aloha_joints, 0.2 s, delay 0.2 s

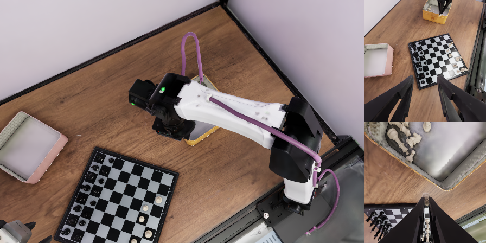R joints 31 118 99 -73 0 80, 331 -106 91, -4 -2 -100, -75 -66 4, 7. L joints 18 78 69 -76 42 81, 258 272 204, 27 -61 -75, -91 -42 1, 43. Camera 152 -9 750, 29 -19 -94, -52 -86 2
[0.320, 1.363, 1.203, -1.325, 0.732, 1.421, 0.50, 0.539, 2.062, 1.737, -1.283, 0.002, 1.390, 0.08]

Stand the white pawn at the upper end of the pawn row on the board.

[0.320, 1.363, 1.203, -1.325, 0.732, 1.421, 0.51, 0.725, 2.029, 1.753, -1.289, 0.004, 1.371, 0.02]
